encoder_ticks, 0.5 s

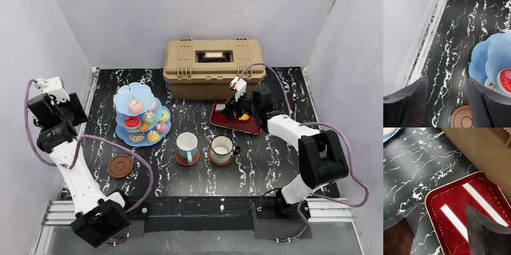R joints 17 91 51 12 -30 -14, 394 -111 137, 60 70 -40, 76 -65 0, 57. L joints 34 60 67 -38 14 8, 277 443 286, 84 27 -48, 31 -95 1, 49. Camera -184 20 947, 51 2 -86, -1 -100 -3
2246,3081,2626,2181,1708,1888,57,2438,2727,2808,1621,2210,2137,49

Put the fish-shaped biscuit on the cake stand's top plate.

2124,3178,2658,2116,1527,1727,57,2438,2727,2808,1621,2210,2137,50
